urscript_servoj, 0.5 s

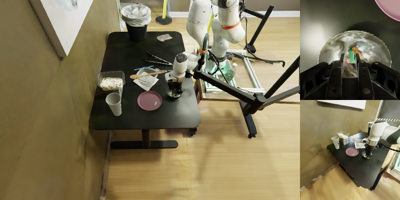R joints 30 24 5 -151 -22 174 2, 313 260 41, -1 0 -100, 80 -60 0, 25. Camera 464 1075 1037, 3 -60 -80, -100 -5 0
servoj([0.5203, 0.4112, 0.0868, -2.6304, -0.3834, 3.0387, 0.0366])
rq_move(184)

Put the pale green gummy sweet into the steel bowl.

servoj([0.3495, 0.2173, 0.2930, -2.5858, -0.2526, 2.8048, -0.1892])
rq_move(183)
